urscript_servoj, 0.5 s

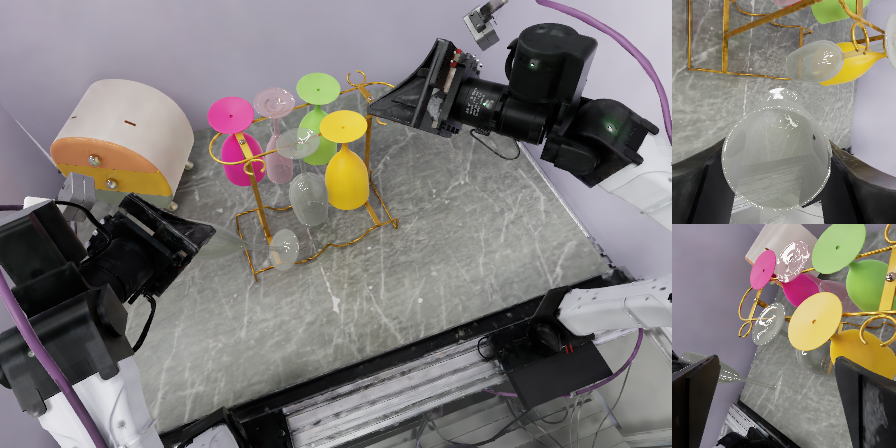R joints 33 69 82 -23 -4 43, 301 -67 419, 79 59 -18, 33 -65 -68, 91. L joints 12 56 79 -63 33 -29, 229 244 342, 74 -41 -53, 9 -72 69, 52. Camera -85 147 833, 49 -16 -86, -32 -95 0
servoj([0.5701, 1.2049, 1.4273, -0.4085, -0.0682, 0.7547]) # right
rq_move(3) # right
servoj([0.2105, 0.9763, 1.3738, -1.1006, 0.5828, -0.5007]) # left
rq_move(111) # left

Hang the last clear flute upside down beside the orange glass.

servoj([0.5683, 1.0540, 1.1703, -0.1911, -0.0060, 1.1879]) # right
rq_move(0) # right
servoj([-0.0176, 0.7489, 1.1558, -0.7616, 0.5863, -1.1258]) # left
rq_move(223) # left
